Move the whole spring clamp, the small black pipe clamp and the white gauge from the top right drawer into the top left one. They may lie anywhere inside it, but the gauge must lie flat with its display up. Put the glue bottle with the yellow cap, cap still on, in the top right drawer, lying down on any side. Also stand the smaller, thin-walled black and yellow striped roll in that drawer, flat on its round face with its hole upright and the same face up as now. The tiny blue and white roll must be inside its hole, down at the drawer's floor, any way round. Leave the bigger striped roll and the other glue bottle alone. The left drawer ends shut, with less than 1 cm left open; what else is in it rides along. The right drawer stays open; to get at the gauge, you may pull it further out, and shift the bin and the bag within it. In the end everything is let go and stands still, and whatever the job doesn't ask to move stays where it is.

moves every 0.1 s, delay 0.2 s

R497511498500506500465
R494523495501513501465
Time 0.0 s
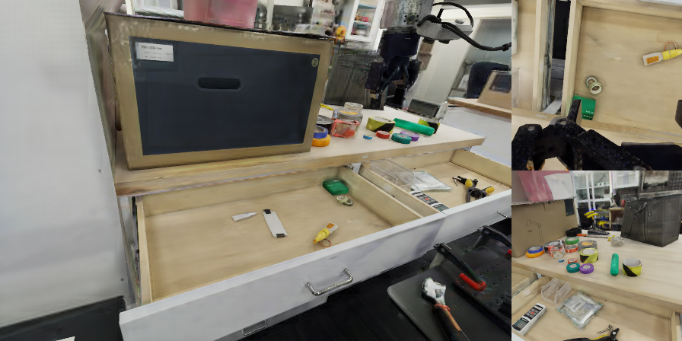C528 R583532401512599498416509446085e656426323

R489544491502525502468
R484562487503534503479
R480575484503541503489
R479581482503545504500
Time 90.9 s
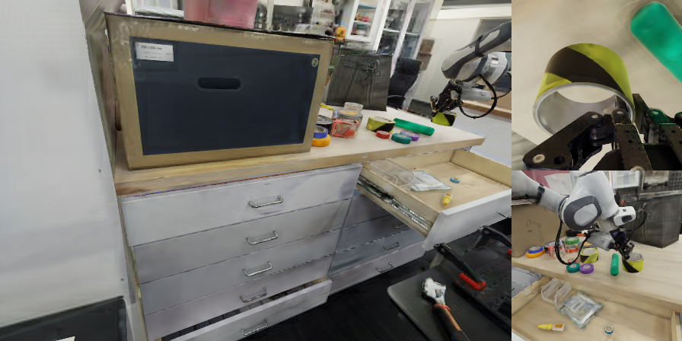C528 R712557527506590542400503509009e680469389

R506522390498500504492
R504532399498500503492
R500541420
R497546438
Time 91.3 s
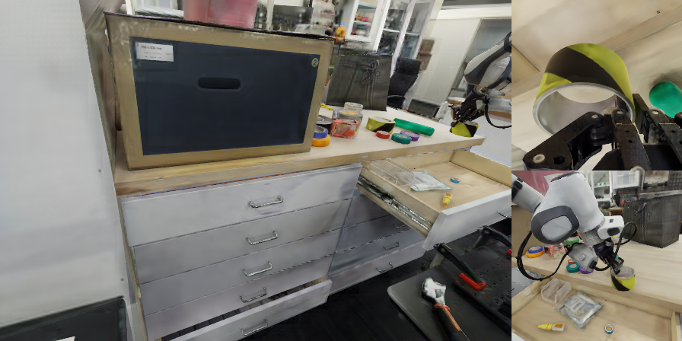C528 R719562503505591542400502508009e683454378

R495539457
R495531470
R496518479
R497509484
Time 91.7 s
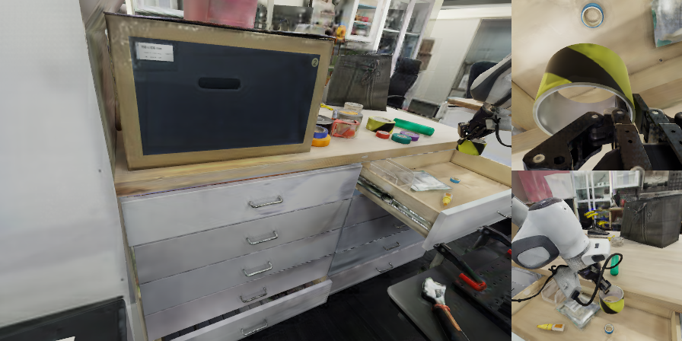C528 R720575489504592540400501507009e686452375

R498502486
R499499486
R499499486
R499499486
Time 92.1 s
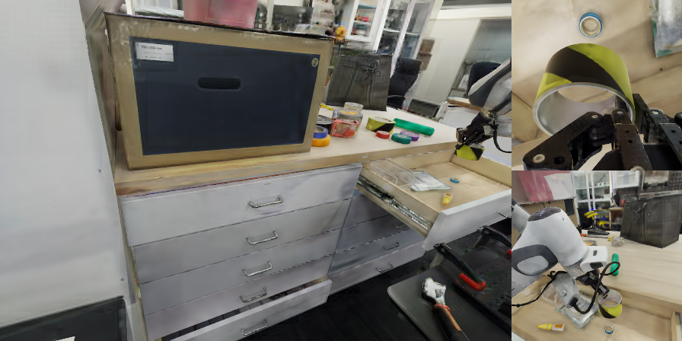C528 R719579488504592540400501506009e687453376

R499499486
R498498487
R497497491
R498496494
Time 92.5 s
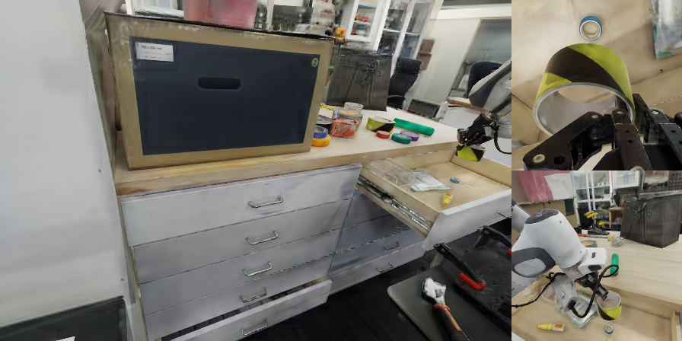C528 R719579486503591541400500508009e687453375

R498497498
hold
hold
R501502502
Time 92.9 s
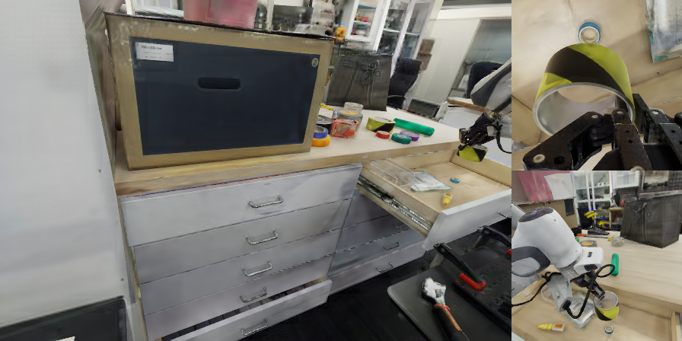C528 R719578484503591541400500508009e687451373

R501503502
R501502502
R501503502
R501502502
R501502502
R501502502
R501502502
R501502502
R501501502
R501501502
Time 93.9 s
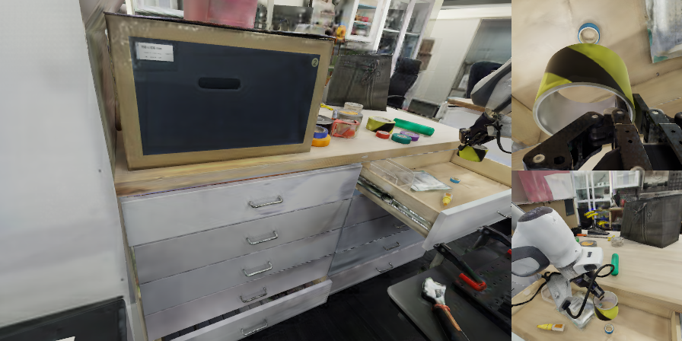C528 R719578483503591540400500508009e686451373

R501500503
R501500503
R501500502
hold
hold
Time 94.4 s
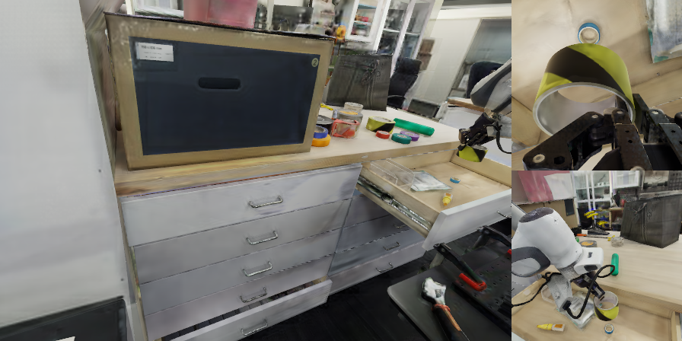C528 R719579484503591541400500508009e687451374

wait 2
R500513500
R500527500
R500545501
R501557503
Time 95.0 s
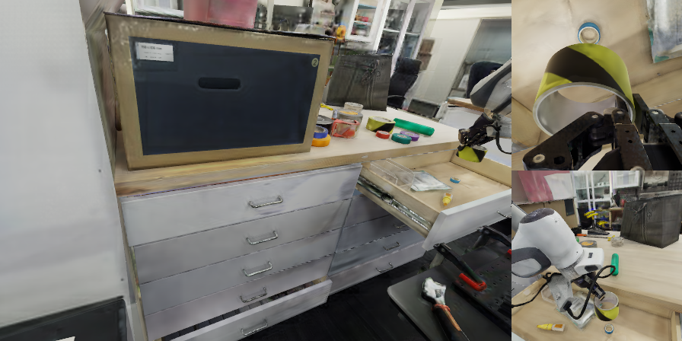C528 R719580484503592540400500508009e687453375

R501554505
R501547506
R501535507
R501526507
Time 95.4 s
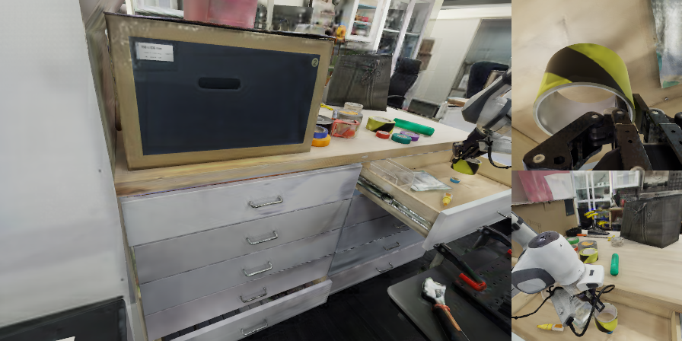C528 R719595482503592539400500509009e690460380

R501519507
R500516506
R500512506
R500509505
